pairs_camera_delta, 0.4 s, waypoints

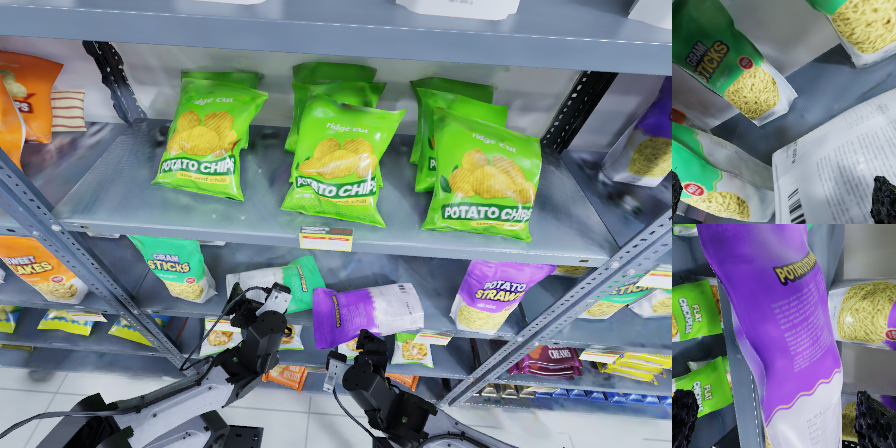R 63 296 769, -13 -34 93, 14 -94 -32, 77. L -205 169 779, -33 -56 76, 69 41 60, 93. Camera 865, 3 -66 -75

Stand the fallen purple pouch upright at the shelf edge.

R: position x=-12 y=-33 z=+49 rotation rx=+3.9 ry=-1.1 rz=-0.4 grip=-1 | L: grip=+1
